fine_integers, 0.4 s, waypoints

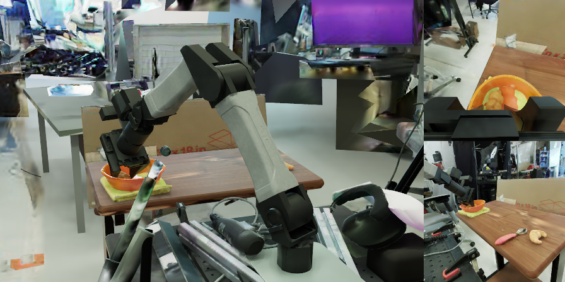R 502 245 36, 70 25 -67, 33 -94 -1, 48. Camera -768 369 501, 92 -26 -28, -27 -96 0
50153,24538,3607,-27107,-4619,-11971,4791

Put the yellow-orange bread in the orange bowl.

50506,24793,10026,-26135,-4450,-13336,4775
